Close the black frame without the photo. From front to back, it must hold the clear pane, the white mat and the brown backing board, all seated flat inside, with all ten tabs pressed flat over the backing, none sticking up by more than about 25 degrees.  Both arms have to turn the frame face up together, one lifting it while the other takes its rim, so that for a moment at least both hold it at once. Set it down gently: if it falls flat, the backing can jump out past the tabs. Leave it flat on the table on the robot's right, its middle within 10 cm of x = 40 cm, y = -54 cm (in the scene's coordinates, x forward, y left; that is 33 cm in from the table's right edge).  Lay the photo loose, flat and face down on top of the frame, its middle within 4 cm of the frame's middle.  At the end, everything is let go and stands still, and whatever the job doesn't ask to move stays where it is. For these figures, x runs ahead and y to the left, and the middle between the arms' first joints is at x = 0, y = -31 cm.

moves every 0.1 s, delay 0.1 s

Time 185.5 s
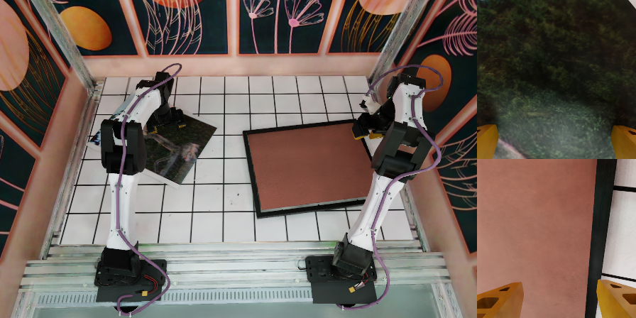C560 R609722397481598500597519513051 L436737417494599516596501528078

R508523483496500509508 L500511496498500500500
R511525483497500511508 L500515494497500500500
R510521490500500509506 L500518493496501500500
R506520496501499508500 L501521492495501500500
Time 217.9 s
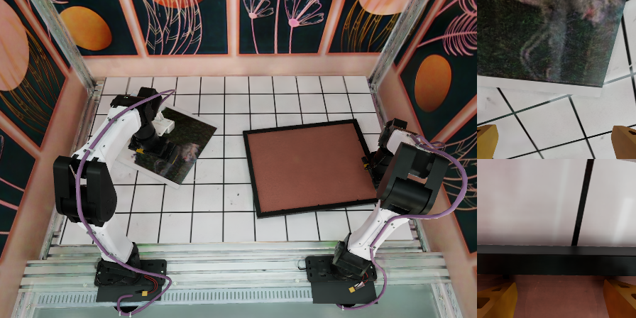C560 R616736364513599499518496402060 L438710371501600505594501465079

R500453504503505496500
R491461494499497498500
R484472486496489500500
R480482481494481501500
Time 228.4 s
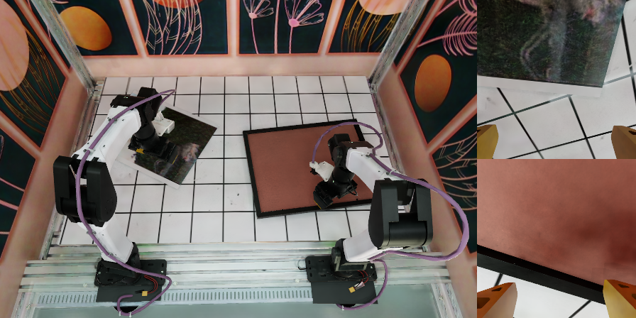C560 R576732343501599489585505552060 L438710371501600505594501465079

R499498496
R499497499
R500498499
hold
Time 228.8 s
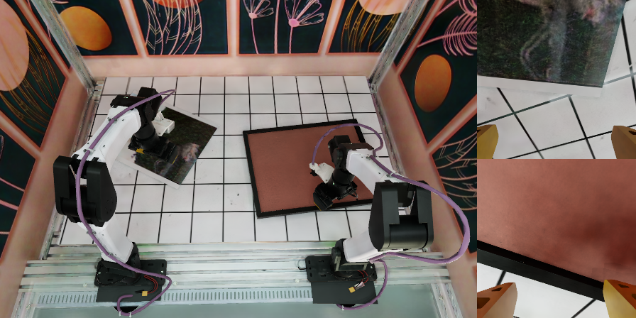C560 R576732343500599490585505552060 L438710371501600505594501465079

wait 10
R499503499497500499500
R499506500495499499500
R498509502494499499500
R499511503493499499500
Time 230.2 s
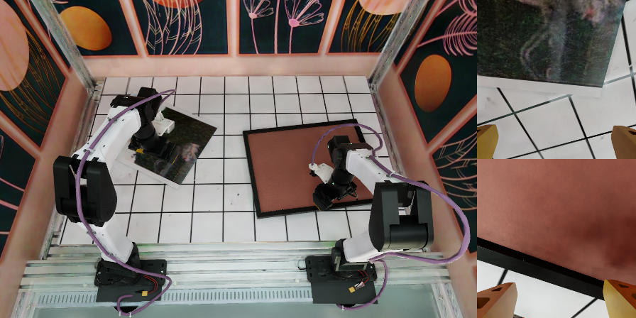C560 R575733342500599487585507553060 L438710371501600505594501465079

R500510505494500499500
R500509508496500499500
R500506509
R500505508
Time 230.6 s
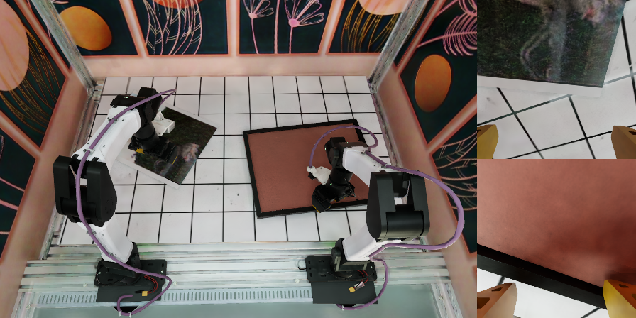C560 R575735341501598481585510552060 L438710371501600505594501465079

R500503508
R501503508
R501503508
R500503508
R500503507
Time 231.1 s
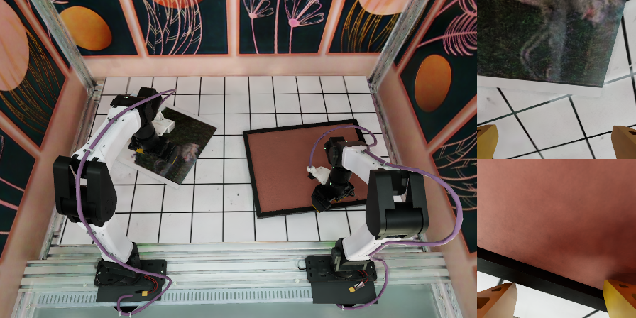C560 R575735342501598479585510552060 L438710371501600505594501465079

R500503507
R500503506
R501503506
R501503506
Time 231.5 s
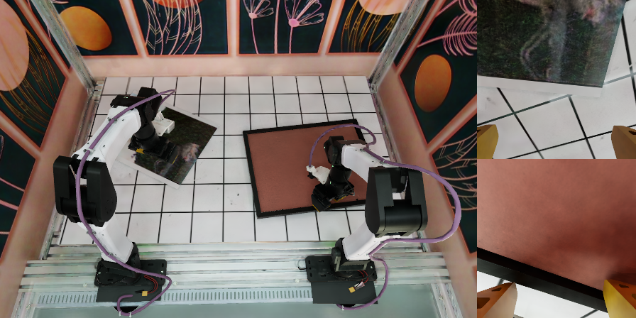C560 R575735342501598479585511552060 L438710371501600505594501465079

R501503506
R501503507502506499500
R502504507502513498500
R502505508502518497500
R503505507502521497500
R503505506502523497500
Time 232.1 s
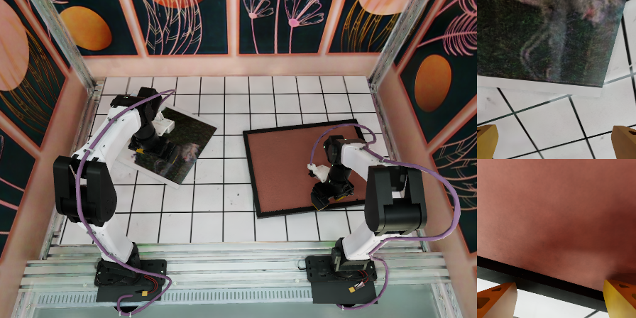C560 R575735343501598479590509543060 L438710371501600505594501465079

R503506505502524497500
R504507506502526497500
R505507507502527497500
R505508506502523497500
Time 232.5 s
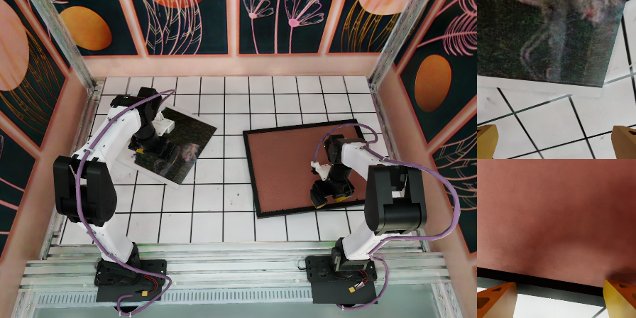C560 R575735343499598479596506528060 L438710371501600505594501465079

R505509504502517497500
R505510502502511495500
R507512502502508494500
R508513501502506492500
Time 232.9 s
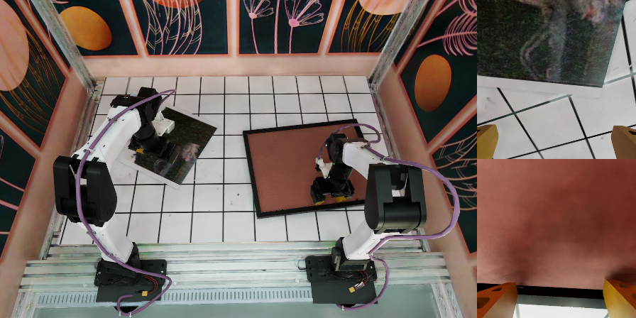C560 R575736344498598481599505516060 L438710371501600505594501465079

R510515499501505490500
R510515500501506490500
R510515500500506491500
R510515499500507492500
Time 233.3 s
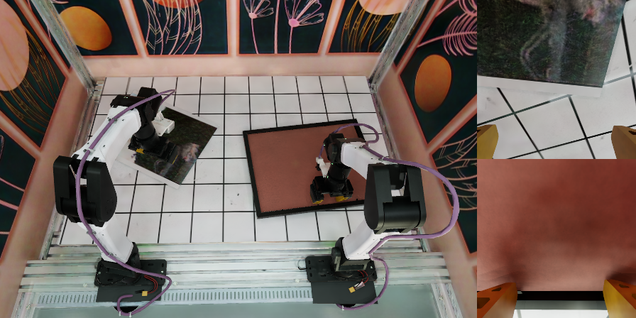C560 R575736345502598482599501512060 L438710371501600505594501465079

R509515500500507493500
R509515500500508493500
R509515501499508493500
R509515501500508493500
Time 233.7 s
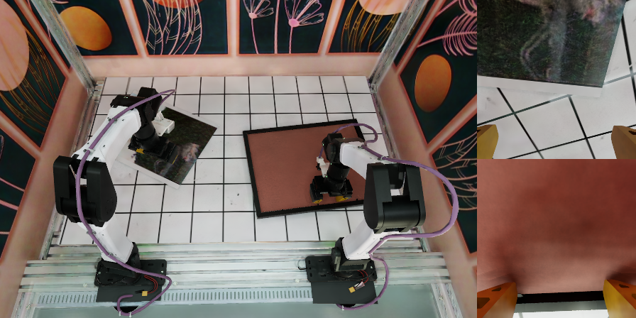C560 R575736345503598481600499508060 L438710371501600505594501465079

R509515501500506494500
R504494503501502498500
R498473504501499503500
R497463504502495502500
